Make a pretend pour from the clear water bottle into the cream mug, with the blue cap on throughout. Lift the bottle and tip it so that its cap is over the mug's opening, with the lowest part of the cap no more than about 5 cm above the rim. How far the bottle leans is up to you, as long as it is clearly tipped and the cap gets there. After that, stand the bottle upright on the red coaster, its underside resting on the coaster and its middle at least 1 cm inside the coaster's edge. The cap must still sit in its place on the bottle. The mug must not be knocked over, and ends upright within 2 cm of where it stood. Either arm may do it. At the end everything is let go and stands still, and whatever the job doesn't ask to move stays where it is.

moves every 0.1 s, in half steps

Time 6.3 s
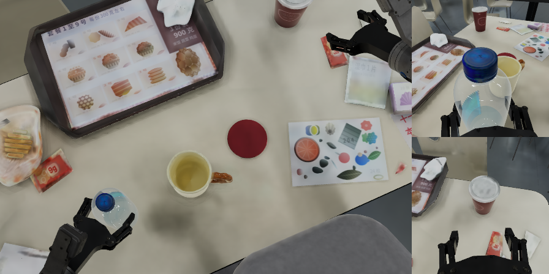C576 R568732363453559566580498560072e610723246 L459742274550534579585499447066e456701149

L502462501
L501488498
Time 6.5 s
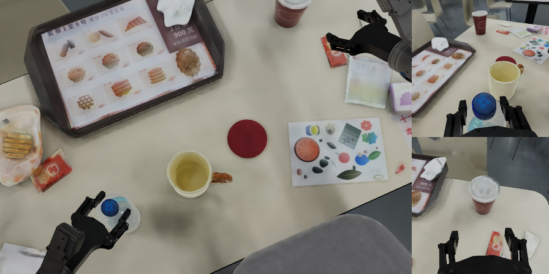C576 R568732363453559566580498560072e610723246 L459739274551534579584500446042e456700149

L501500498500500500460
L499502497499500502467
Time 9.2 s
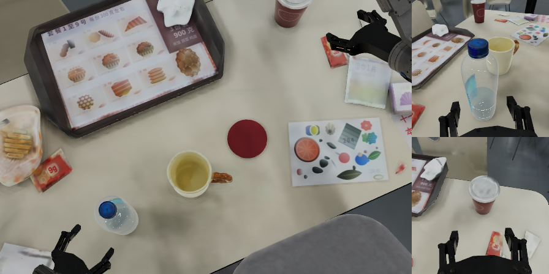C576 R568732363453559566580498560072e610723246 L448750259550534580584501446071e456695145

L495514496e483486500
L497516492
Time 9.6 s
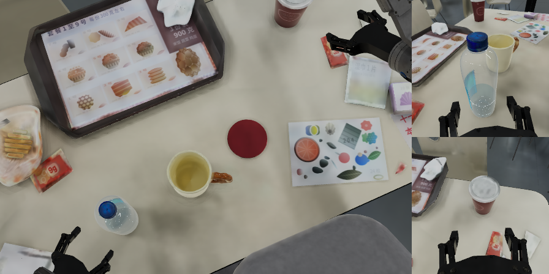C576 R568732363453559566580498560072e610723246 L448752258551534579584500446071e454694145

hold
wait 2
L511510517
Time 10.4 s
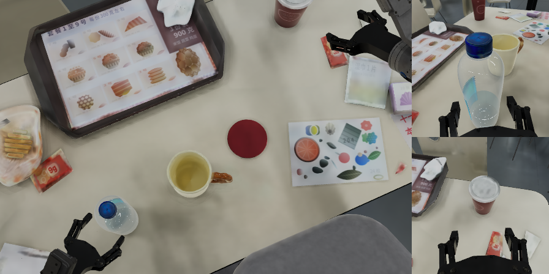C576 R568732363453559566580498560072e610723246 L453756266551534579584500446071e453698148

L515506523
L514506520
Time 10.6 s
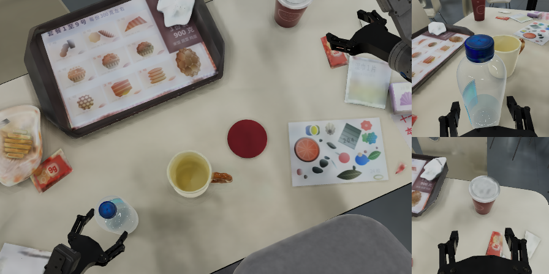C576 R568732363453559566580498560072e610723246 L454756268551534579584500446071e453699149

L514506518
L511506517
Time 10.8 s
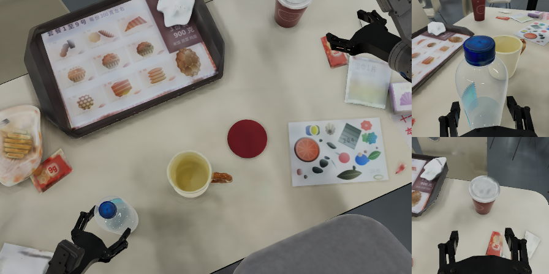C576 R568732363453559566580498560072e610723246 L455757269551534579584500446071e453700150

L509504514
L506504513
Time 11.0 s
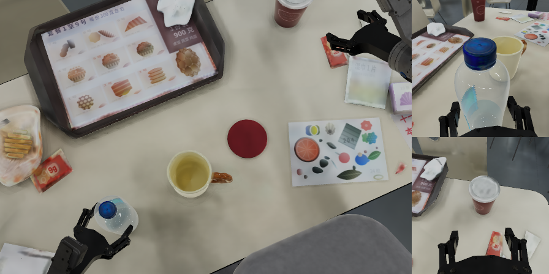C576 R568732363453559566580498560072e610723246 L456757271551534579584501446071e453701151

L503504508
L503504508
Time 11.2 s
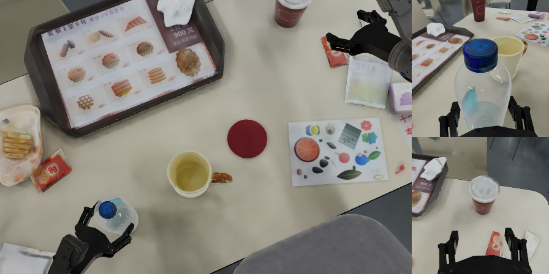C576 R568732363453559566580498560072e610723246 L457758271551534579584501446071e453702151

L505504508
L505504508
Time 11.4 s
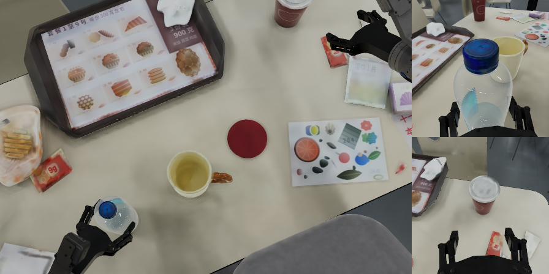C576 R568732363453559566580498560072e610723246 L457758272551534579584501446071e453702152

L502502505500500500460
L499500502500498500460
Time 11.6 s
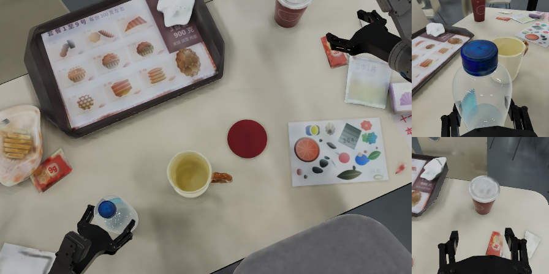C576 R568732363453559566580498560072e610723246 L457758273551534579584501446065e453702152

L500500500500498500460
L500502500500500500460
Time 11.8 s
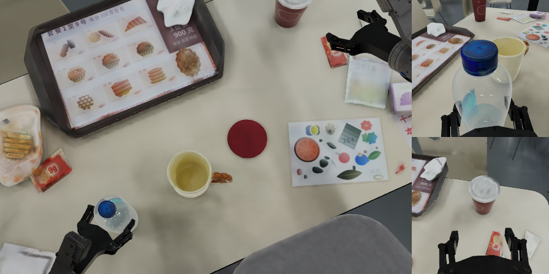C576 R568732363453559566580498560072e610723246 L457758273550534579584501446065e453702152

L500502500500500500460
hold
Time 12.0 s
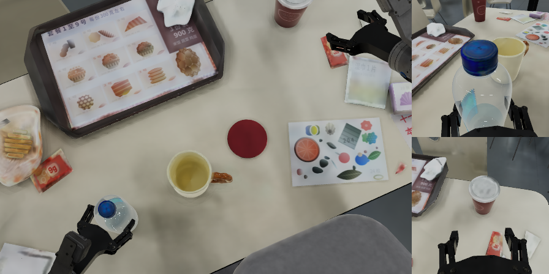C576 R568732363453559566580498560072e610723246 L457758273550534579584501446065e453702152

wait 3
L500482500
L500464500
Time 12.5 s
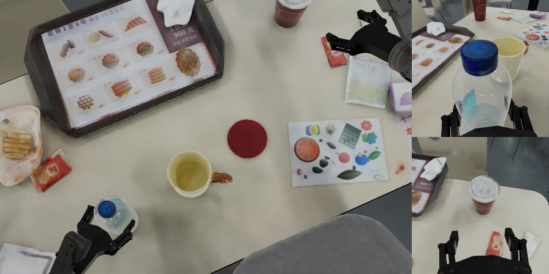C576 R568732363453559566580498560072e610723246 L457757272550535579585500447065e453702151

L501438503
L501424503
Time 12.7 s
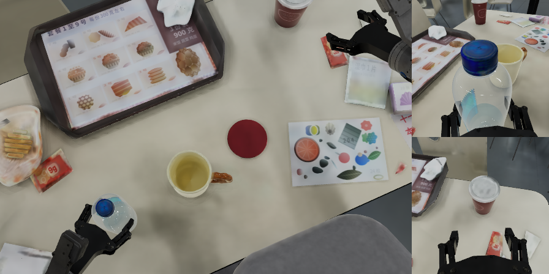C576 R568732363453559566580498560072e610723246 L457751272550535579585500447065e453700150

L503424503
L505432504
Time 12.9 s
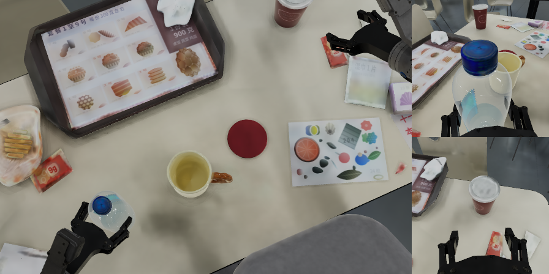C576 R568732363453559566580498560072e610723246 L458744273550535579585500447065e453697148

L503458503
L501480503
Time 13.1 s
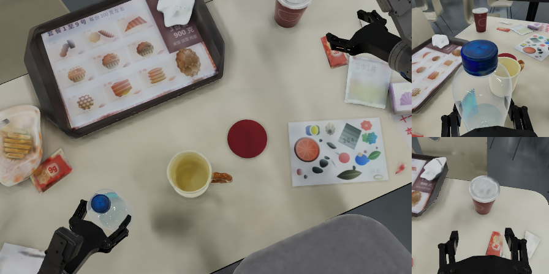C576 R568732363453559566580498560072e610723246 L458741273550535580585500447065e452696147

L502494501
L502494501
L502492501
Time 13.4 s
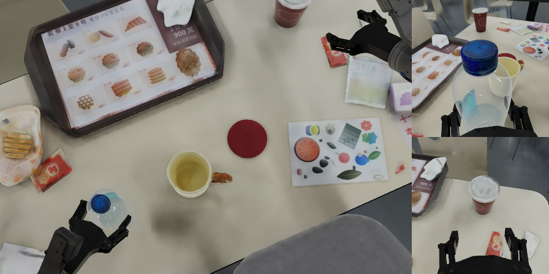C576 R568732363453559566580498560072e610723246 L458741273550534579585500447065e452696147

L502494501
hold
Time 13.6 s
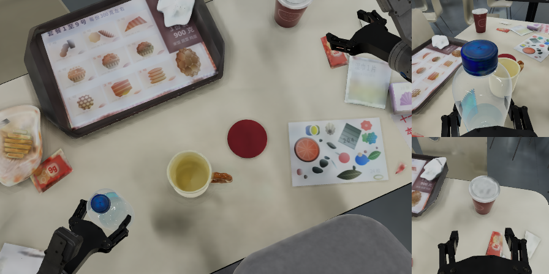C576 R568732363453559566580498560072e610723246 L458740273550534579584500446065e452696147

hold
hold
L507502516503502508490
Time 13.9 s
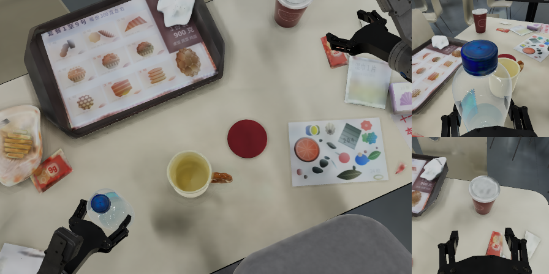C576 R568732363453559566580498560072e610723246 L458741273550535579584502446065e452697148

L514504531509504516490
L521502545515506523490
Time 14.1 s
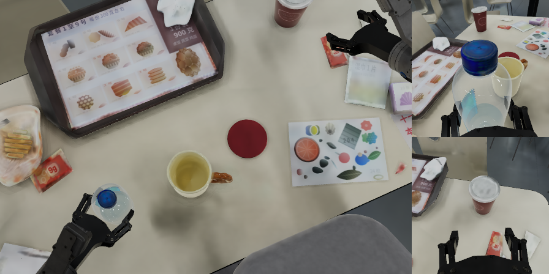C576 R568732363453559566580498560072e610723246 L459741277549535580583510445065e451698149

L523502550518506526490
L525502551519508529490
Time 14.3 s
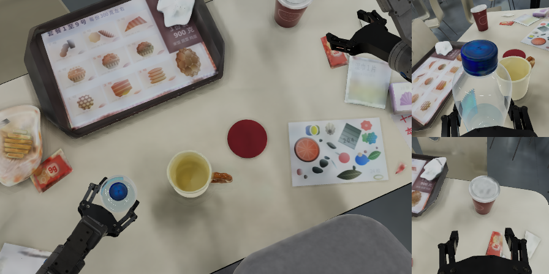C576 R568732363453559566580498560072e610723246 L461742281547535581580522444065e450700152

L526500549519508529490
L523500545519508529490
